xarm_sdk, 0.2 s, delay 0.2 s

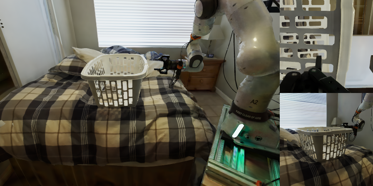R 580 -267 269, 83 55 2, -2 0 100, 67. Camera 94 671 566, 49 -74 -46, -83 -56 2
arm.set_servo_cartesian([580.4, -267.1, 269.3, 89.1, 0.4, 123.4])
arm.set_gripper_position(685)

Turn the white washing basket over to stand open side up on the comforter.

arm.set_servo_cartesian([568.1, -261.4, 271.8, 88.1, -0.2, 125.4])
arm.set_gripper_position(679)
